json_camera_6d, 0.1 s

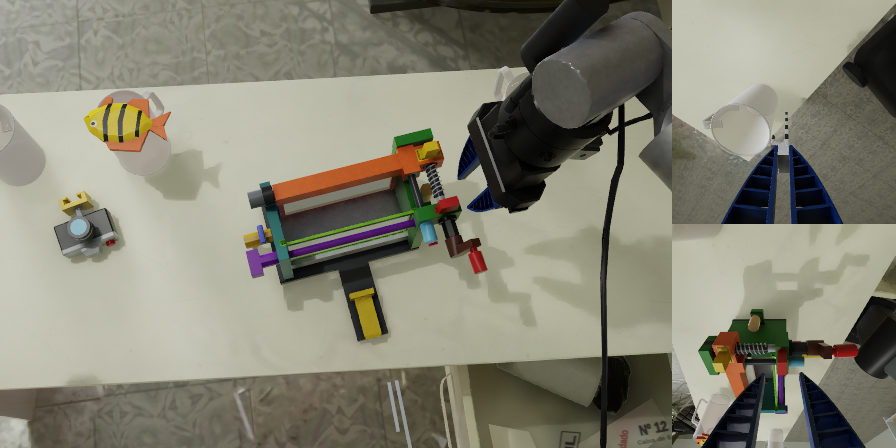R 157 -42 968, -25 33 91, 26 93 -27, 34. L -508 150 939, -2 24 97, 68 72 -16, 10. Camera 1125, 0 -28 -96
{"right": {"position": [0.157, -0.042, 0.968], "rotation": [0.931, -0.169, 0.324, 0.262, 0.927, -0.268], "gripper": 0.034}, "left": {"position": [-0.508, 0.150, 0.939], "rotation": [0.735, -0.654, 0.180, 0.678, 0.717, -0.161], "gripper": 0.010}}

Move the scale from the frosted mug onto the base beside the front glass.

{"right": {"position": [0.157, -0.042, 0.968], "rotation": [0.931, -0.168, 0.324, 0.261, 0.927, -0.268], "gripper": 0.035}, "left": {"position": [-0.509, 0.148, 0.937], "rotation": [0.737, -0.650, 0.184, 0.675, 0.721, -0.158], "gripper": 0.000}}
